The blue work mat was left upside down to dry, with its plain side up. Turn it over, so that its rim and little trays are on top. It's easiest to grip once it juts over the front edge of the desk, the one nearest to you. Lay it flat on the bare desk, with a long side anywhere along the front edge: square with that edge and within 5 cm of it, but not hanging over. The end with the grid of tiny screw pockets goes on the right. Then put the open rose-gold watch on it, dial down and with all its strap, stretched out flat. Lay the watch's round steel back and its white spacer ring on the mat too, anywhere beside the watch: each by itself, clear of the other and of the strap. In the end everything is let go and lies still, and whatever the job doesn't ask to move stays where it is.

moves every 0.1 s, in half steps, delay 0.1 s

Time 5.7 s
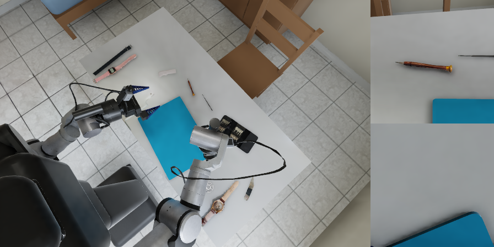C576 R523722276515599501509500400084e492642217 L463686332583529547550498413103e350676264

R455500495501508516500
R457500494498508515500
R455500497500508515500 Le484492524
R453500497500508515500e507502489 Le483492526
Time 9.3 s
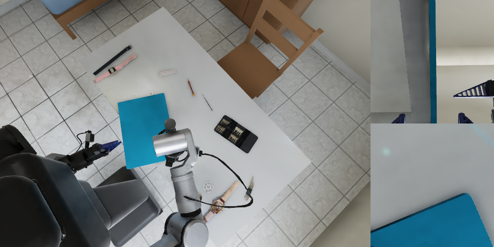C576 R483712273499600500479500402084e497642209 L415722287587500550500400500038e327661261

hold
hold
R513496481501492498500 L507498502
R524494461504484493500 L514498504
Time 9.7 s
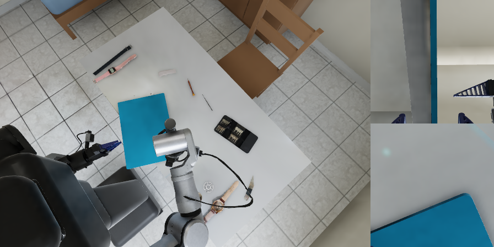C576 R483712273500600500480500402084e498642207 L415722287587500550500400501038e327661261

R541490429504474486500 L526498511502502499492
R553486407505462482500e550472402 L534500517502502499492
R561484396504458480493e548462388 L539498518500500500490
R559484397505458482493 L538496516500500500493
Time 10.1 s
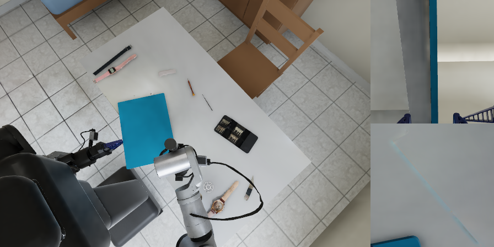C576 R494709258511599505502505400083e505638192 L420722288588500548500400500030e328663262

R557486399505458482493 L536496514500500500492
R557484399507460481500 L534498515500500500495
R556484400507460481495 L526498511500500500495
R557484397505460482500 L517496509
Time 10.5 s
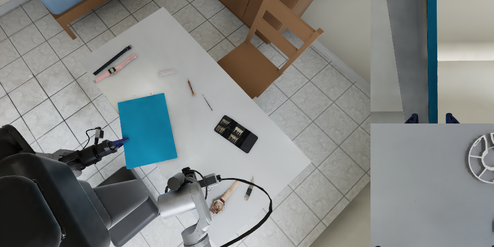C576 R508705237522596515533507406075e509628165 L427721291588501547500400500021e330664263

R557484397505460482500 L508498506500500500480
R559484397504462480500 L503498503499500498481
R554486400505464482495e440394403 L501500502500500500494
R551486405504466484495
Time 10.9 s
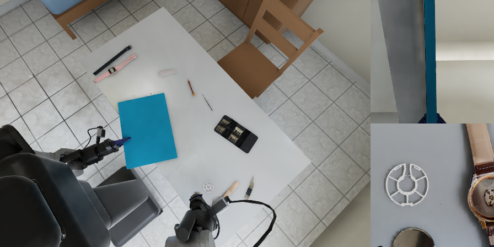C576 R521701216530591528561504421071e502609141 L428721291588500547500400500005e330665264

R536492431501478489500
R524498453500488494500
R508502477501494498500
R505504488
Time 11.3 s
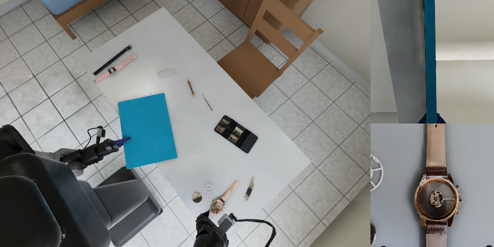C576 R528698205532588535573501431068e494594132 L428721291588500547500400500005e330665264

R499504496
R498504499
R498504499
R498504499
R499504498
hold
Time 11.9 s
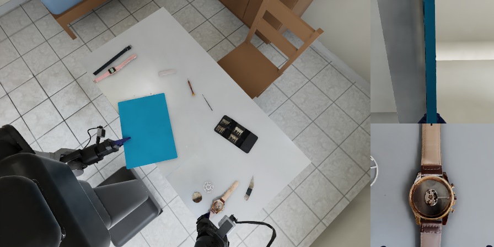C576 R528699204532588535573500431068e494593132 L428721291588500547500400500005e330665264

hold
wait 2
L500482506
L501464510498500499496
L504428520490502495496
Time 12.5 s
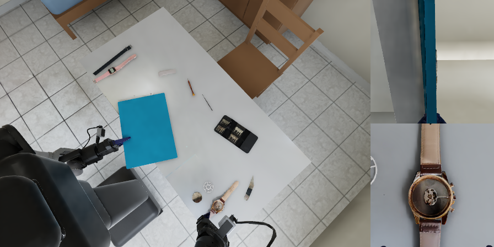C576 R528699204532588535573500431068e494593132 L428720292588502547501400501005e328662264

L510400526485504492496
L515380537469504488496
L517374543455506489496
L518368547450506486496
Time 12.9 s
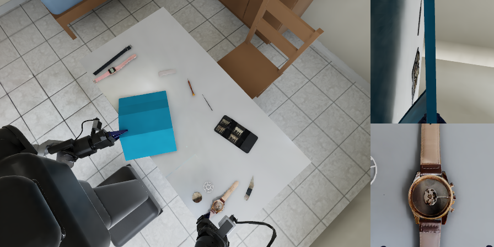C576 R528699204532588535573500431068e494593132 L429703299589509544500402521005e319650270

L520372546447506485496
L518396540443506486496
L517416535440506487496
L515438529436504488496
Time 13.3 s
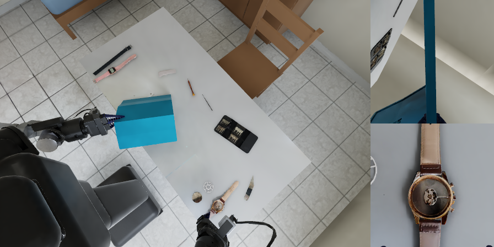C576 R528699204532588535573500431068e494593132 L432682308592520534494421562005e313632284

L514448525434504489496
L512460519432504489496
L510466514432504489496
L508476506432502489496
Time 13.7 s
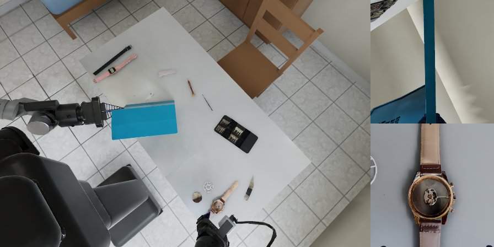C576 R528699204532588535573500431068e494593132 L434674313594527520491465593005e318613302

L508482500433500491496
L510490493433496491496
L512496486434492489496
L517502480435488484496
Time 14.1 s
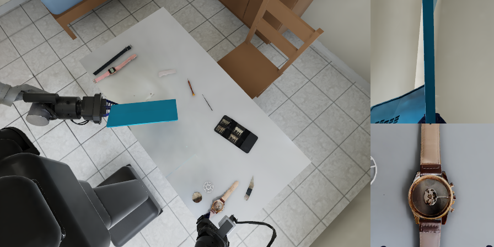C576 R528699204532588535573500431068e494593132 L436673313595529507487518598005e326604312

L524504476434484482496
L531510470435478480496
L533512465437474477496
L535514462436472473496
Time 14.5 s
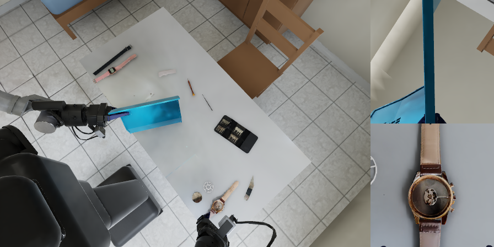C576 R528699204532588535573500431068e494593132 L440676308597522509479563575005e322620306

L537518462438470473496
L538528461441468470496
L540534459444466467496
L538536461448466466496
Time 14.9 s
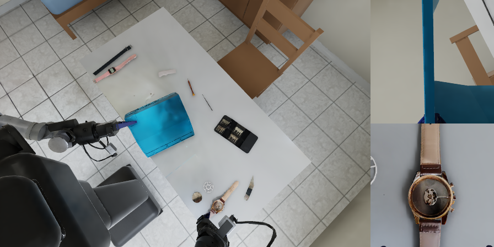C576 R528699204532588535573500431068e494593132 L447683300597510524482593533005e322646289

L537538462452464466496
L527530471468474476496
L517518480481484485496
L507502496493492492496
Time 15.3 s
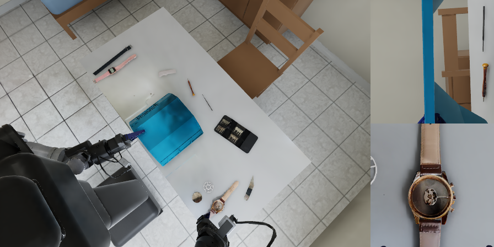C576 R528699204532588535573500431068e494593132 L453691293591502542497600502005e330664272

L503492497
L501490502
L501490502
L501490502
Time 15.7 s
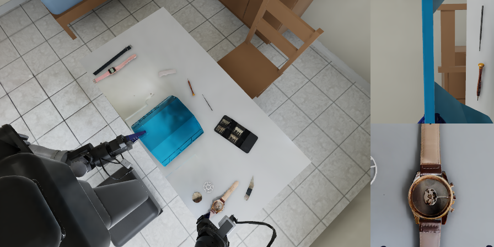C576 R528699204532588535573500431068e494593132 L454692292590502544499600499005e332666270

L501490502
L502492499
L502494499
L500496500
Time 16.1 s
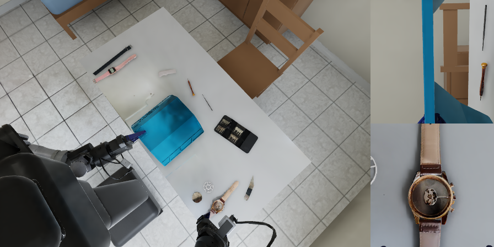C576 R528699204532588535573500431068e494593132 L454691292590501544499600500005e332666270

hold
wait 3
L504486499495508506496
L508474500493518511496
R490492509503496510500 L511450501491532517496
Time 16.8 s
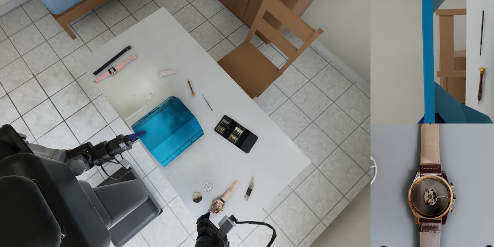C576 R528699204532588535573500431068e494593132 L455689292592504540496600498005e330663273

R482486518508492520500 L515436500486544523496
R483468534516488533500 L515424495488550516496
R479468535518488538500 L517428488488560516496e511376695
R488468535517490530500 L514446490496540507496e515410627
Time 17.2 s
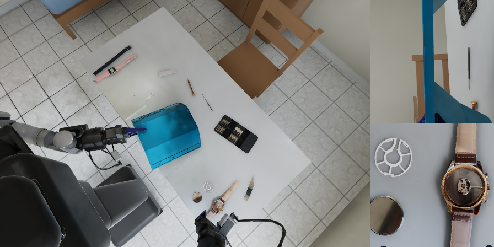C576 R522697207513590541575518437068e494593133 L457681292597521512480598490005e325652289

R480464544522488537500 L506464492501536498496
R473462548522484546500 L497484484495548497496
R471460548523484547500 L493494496499552496496
R468460547525484547500 L492498500497552490496
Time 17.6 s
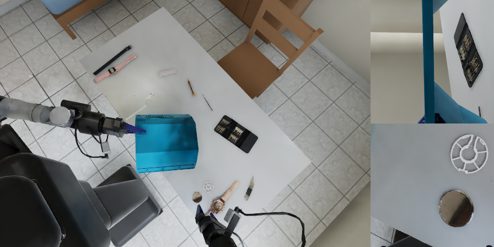C576 R515690216480582554571550450068e497600135 L458674287595520477478598495005e327642303

R465462544523484547492 L492496500497552489496
R461464543523484549492 L494494500496552487496
R458464542523482549489 L494494495496552487496
R457466538523482549493 L494496493495552489496
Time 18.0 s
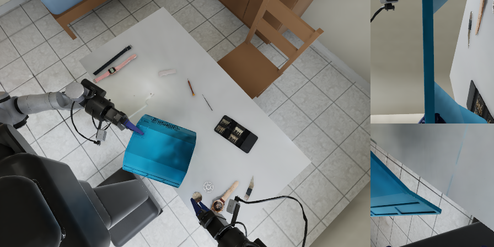C576 R505682225445558561551580470059e503617143 L455673284580511441486599500005e336652304

R457466538523484549489 L494496493495554489496
R454468535521484550492 L496494493495554489496
R455470532521484548489 L496492493495550489496
R457472532520484544492 L496492493495548489496
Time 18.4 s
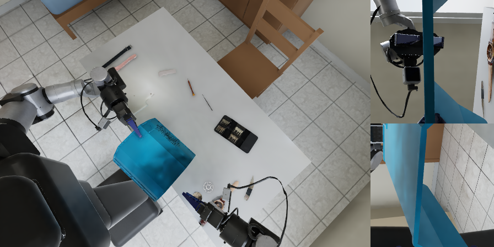C576 R494675232422522559520597490046e506634157 L453672281550504414495600502005e357656313

R471482523514488531493 L499494496496534493496
R484488515508494519500 L502496499496520495496
R495492506504498507500 L498498501497510497496
hold
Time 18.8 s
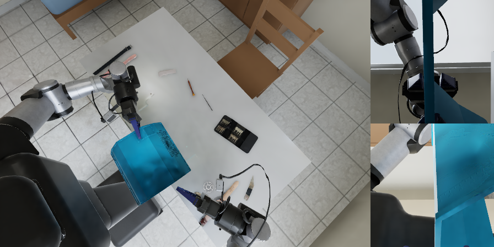C576 R489672236416500554500600500038e505643168 L452672280530500405500600500005e373656317

L499496502
L499496502
L499496502
L501496502
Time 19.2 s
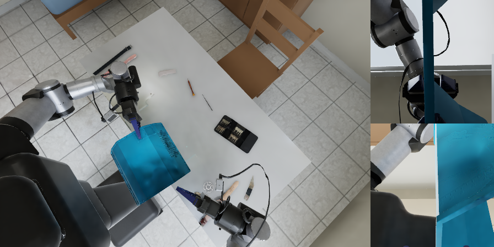C576 R489671236416500554500600500038e505643169 L452672280529500404500600500005e375656317

hold
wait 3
R490500507
R481502512
R466502519500500500489
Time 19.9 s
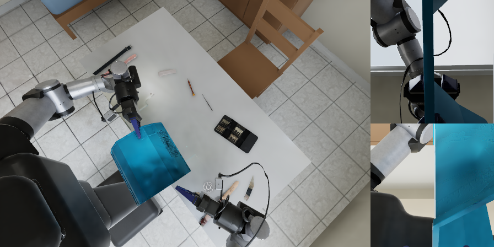C576 R487671238416500554500600500038e505643168 L452671280529500404500600500005e375656317

R456500526498500501489
R451498525501500502488
R455500524501500502493
R467500516500500500494e500496492
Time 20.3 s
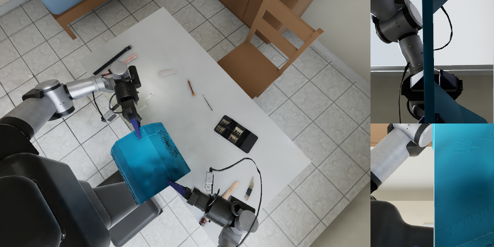C576 R479672243416500554500600500023e503644165 L452671280529500404500600500005e375656317

R478500509e503494497
R488502502498498501480
R496500501498498501481
R500500500500500500493
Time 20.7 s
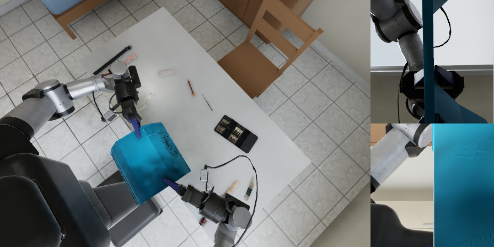C576 R475672245416500554500600500006e503644164 L452671280529500404500600500005e375656317

hold
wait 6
L500500500500500500519
L500500500500500500519
L500504500502500501513
